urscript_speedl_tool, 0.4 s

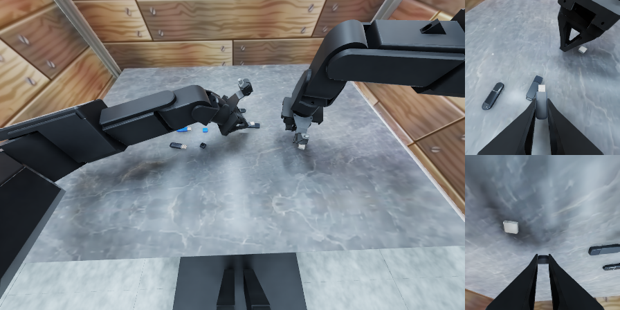R 187 329 290, 3 99 16, -97 0 23, 17. L 35 318 298, 70 67 26, 34 1 -94, 17. Base. Camera 367, -1 87 49, 100 1 0

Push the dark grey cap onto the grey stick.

speedl(in_tool([0.046, 0.005, -0.011, -0.14, -0.03, -0.78]), a=5) # right
rq_move(255) # right
speedl(in_tool([0.007, 0.044, 0.006, -0.10, 0.01, 0.09]), a=5) # left
rq_move(255) # left
set_base([0.000, 0.000, 0.000])
